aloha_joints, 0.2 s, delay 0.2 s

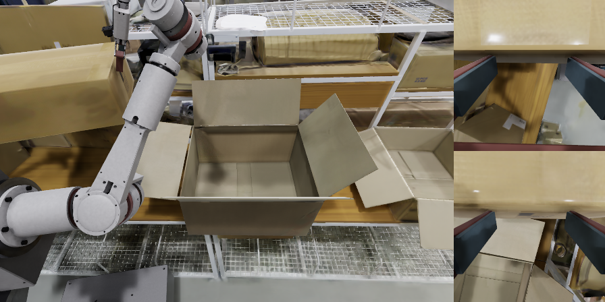R joints 46 60 -28 -54 142 98 -70, 571 -324 636, 8 37 -93, 99 7 11, 74. L joints -52 66 11 -76 -140 90 29, 539 161 635, 12 -34 -93, -99 -7 -10, 73. Torso joints 631. Base. Head 18 45. Camera -271 -593 981, 71 -8 -70, -14 -99 -3
[-0.907, 1.160, 0.194, -1.334, -2.440, 1.570, 0.514, 0.94, 0.805, 1.049, -0.485, -0.945, 2.475, 1.718, -1.214, 0.95, 0.631, 0.000, 0.000, 0.000, 0.321, 0.793]

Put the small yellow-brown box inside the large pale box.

[-0.907, 1.160, 0.194, -1.334, -2.440, 1.569, 0.514, 0.93, 0.805, 1.048, -0.485, -0.945, 2.475, 1.718, -1.214, 0.93, 0.631, -0.004, -0.018, -0.005, 0.320, 0.794]
